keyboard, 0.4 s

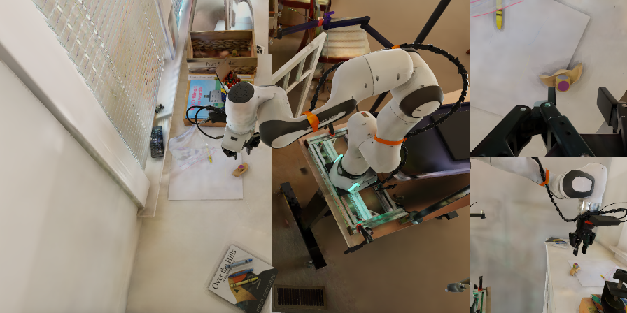R 19 964 506, 2 100 1, 93 -2 38, 47. Camera 1080, 0 89 46, 100 0 0

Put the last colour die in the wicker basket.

> f5 s6 x1
